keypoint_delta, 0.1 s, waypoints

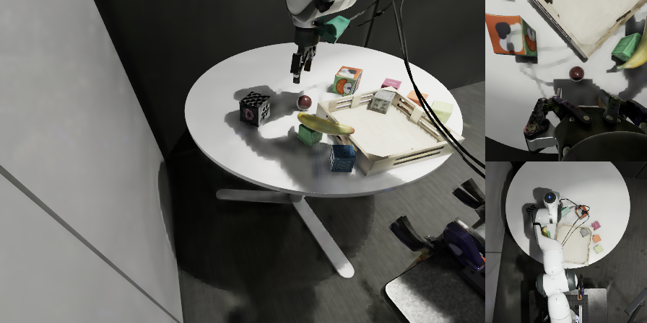R 168 416 786, -1 100 1, -52 0 -85, 87. Camera 530, -5 72 70, 100 7 0

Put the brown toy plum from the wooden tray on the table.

R508498492503501496504500495
